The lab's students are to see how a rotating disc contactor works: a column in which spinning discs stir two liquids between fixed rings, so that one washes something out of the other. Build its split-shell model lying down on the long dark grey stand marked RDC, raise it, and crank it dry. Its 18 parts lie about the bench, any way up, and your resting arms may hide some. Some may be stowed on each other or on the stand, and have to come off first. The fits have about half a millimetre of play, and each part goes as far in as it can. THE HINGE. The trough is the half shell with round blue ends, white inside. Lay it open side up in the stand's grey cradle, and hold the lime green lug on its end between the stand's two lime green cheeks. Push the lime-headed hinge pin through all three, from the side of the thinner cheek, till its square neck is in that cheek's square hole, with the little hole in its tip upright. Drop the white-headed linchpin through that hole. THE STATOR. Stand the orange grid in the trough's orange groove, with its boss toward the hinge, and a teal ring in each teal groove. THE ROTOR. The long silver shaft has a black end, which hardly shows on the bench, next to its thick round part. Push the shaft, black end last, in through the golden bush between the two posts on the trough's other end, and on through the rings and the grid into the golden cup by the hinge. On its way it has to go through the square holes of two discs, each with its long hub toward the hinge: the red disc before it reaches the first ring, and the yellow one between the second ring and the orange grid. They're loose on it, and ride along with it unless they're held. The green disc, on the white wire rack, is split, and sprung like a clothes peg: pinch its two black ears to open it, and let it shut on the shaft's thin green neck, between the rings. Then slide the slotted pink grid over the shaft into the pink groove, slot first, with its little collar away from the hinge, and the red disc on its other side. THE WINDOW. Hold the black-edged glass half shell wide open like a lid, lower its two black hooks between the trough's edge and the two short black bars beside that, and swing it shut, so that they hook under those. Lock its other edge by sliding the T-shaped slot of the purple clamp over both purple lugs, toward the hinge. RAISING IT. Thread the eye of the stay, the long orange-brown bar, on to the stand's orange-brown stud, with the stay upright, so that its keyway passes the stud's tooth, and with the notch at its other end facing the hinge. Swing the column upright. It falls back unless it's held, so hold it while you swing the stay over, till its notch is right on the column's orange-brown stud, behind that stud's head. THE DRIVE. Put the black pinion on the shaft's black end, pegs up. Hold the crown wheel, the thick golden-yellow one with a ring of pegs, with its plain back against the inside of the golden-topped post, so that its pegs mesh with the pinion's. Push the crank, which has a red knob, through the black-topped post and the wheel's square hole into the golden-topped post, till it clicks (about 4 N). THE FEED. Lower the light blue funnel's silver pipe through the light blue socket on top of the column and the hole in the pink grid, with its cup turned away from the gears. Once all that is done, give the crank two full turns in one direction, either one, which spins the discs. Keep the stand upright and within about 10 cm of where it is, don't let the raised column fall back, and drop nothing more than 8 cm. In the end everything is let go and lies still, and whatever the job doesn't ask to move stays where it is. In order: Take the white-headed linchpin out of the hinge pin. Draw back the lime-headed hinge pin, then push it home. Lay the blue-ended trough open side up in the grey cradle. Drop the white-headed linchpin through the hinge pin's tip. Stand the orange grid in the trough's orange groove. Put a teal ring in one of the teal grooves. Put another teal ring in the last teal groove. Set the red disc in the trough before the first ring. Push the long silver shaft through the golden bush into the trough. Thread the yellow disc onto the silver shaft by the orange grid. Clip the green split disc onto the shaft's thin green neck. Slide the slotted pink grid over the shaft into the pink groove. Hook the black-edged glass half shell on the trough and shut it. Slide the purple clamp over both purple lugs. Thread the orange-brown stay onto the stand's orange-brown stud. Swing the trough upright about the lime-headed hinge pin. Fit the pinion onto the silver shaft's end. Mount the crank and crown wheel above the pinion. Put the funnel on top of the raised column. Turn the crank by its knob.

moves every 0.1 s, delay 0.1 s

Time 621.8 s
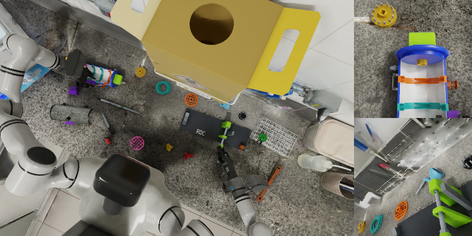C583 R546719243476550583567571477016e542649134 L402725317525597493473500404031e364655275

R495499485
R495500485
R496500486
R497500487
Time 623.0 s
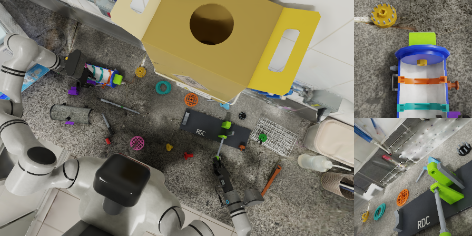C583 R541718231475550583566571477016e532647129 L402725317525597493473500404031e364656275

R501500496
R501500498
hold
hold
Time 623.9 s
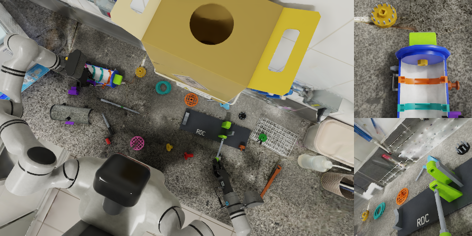C583 R541718230476550583566571477016e531647128 L402725317525597493473500404015e364655275

L500500500500500500486
L500500500500500500485
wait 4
L500490500
L500480500
L508466498505496500490
L515458494509492501490
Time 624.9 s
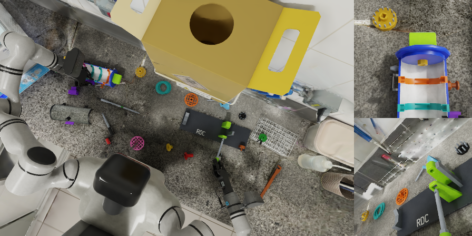C583 R541718230476550583566571477016e531647128 L403720317525597494475501403015e363654275

L520468487507494501490
L523480485505496501490
L527485484504497500490
L518490490503498500490
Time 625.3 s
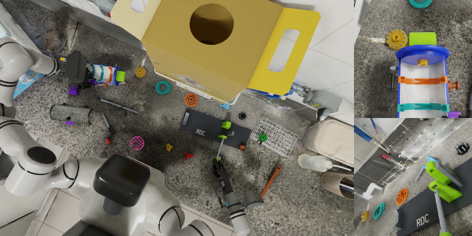C583 R541718230476550583566571477016e531647128 L412708312524597505485509402015e361652273

L520492490503499500490
L526492487503498500490
L532492484
L521494490502501500490
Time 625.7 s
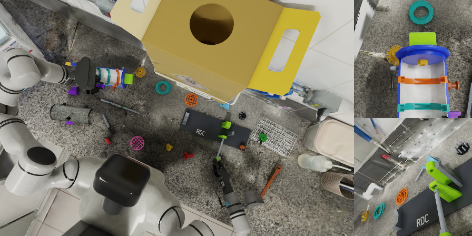C583 R541718230476550583566571477016e531647128 L422705307524597510489513401015e363651276

L522495490e509491512
L527496487501499501490e514490516
L533493486502500500490
L523494492
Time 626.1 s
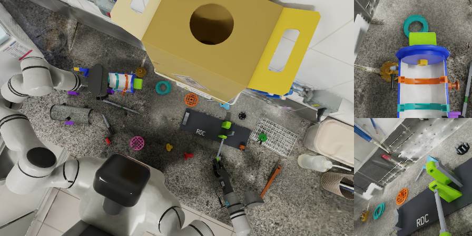C583 R541718230476550583566571477016e531647128 L432704301523597511490513401015e369649282

L523497490502501500490
L527498487
L534496484
L523496491
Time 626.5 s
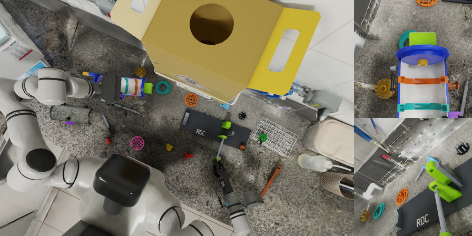C583 R541718230476550583566571477016e531647128 L443703296522597512491514402015e379647289

L524497490e521490511
L528499487e529489513
L535496485
L524497490
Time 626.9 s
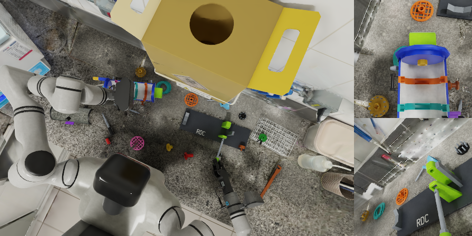C583 R541718230476550583566571477016e531647128 L453702291522597512490515402015e390645294

L524498490
L528500488501501500490
L535499484
L524499489
